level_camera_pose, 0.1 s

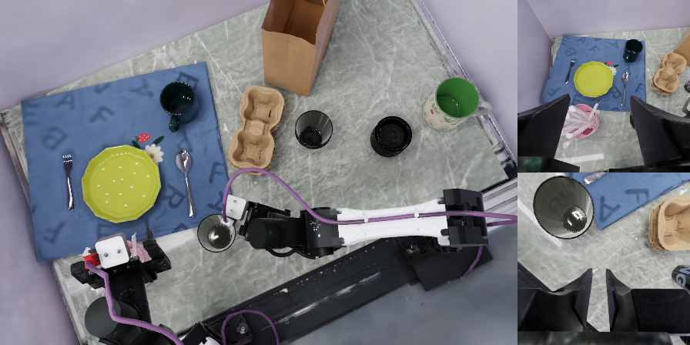R -7 1165 142, -58 77 27, 29 -12 95, 21. L -245 934 81, -29 32 90, 95 0 31, 87. Camera 1309, -1 98 21, 100 1 0
R498791286442577527529488595021 L439733270471532590595500531087

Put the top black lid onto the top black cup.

R506788291442576530537492593022 L439734270471532590595500531087
